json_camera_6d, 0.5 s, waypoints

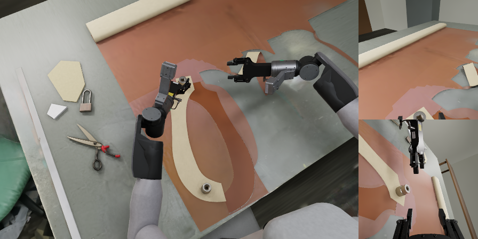R 193 -181 944, -95 -3 31, -15 -83 -54, 46. L -3 -155 980, 31 -63 72, 94 31 -13, 65. Camera 959, 0 -41 -91
{"right": {"position": [0.193, -0.181, 0.944], "rotation": [-0.278, 0.557, -0.783, -0.148, -0.830, -0.538], "gripper": 0.046}, "left": {"position": [-0.003, -0.155, 0.980], "rotation": [0.138, -0.717, -0.683, 0.942, 0.307, -0.133], "gripper": 0.065}}

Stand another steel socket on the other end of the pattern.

{"done": true}
